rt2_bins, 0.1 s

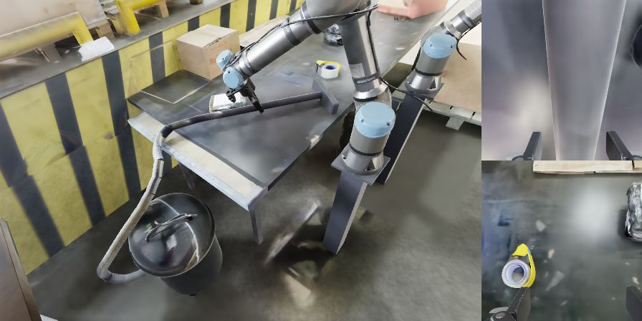R 372 -388 428, 50 1 -87, 1 -100 -1, 88. L 525 320 47, -23 -35 -91, 84 -55 0, 61. Camera -184 1078 753, 54 -44 -72, -72 -69 -12

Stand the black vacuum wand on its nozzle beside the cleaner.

0 128 128 128 128 128 128 0 128 128 127 128 128 128 78
